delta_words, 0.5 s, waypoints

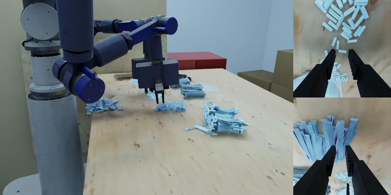R 51 328 903, 10 99 10, -99 10 -1, 15. L 10 351 1102, 1 100 0, -90 1 -44, 22. Camera 365, 0 33 94, 100 0 0

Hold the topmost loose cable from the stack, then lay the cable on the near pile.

R right 2 down 15 near 7 tipaway 0 close 1 L left 2 down 2 tipaway 0 open 1
